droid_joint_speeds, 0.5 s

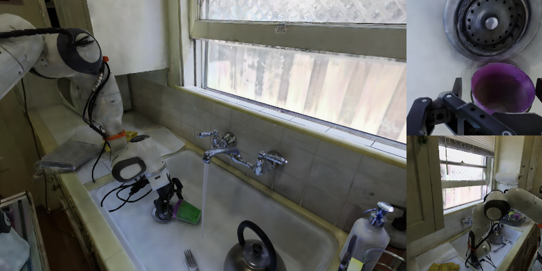R joints 35 61 -15 -123 43 191 53, 507 33 -139, 23 -25 -94, 91 39 12, 89. Camera 163 -532 547, 58 67 -47, 76 -65 1

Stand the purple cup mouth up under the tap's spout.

[0.00, 0.03, -0.01, 0.03, -0.01, -0.01, 0.01, 0.00]
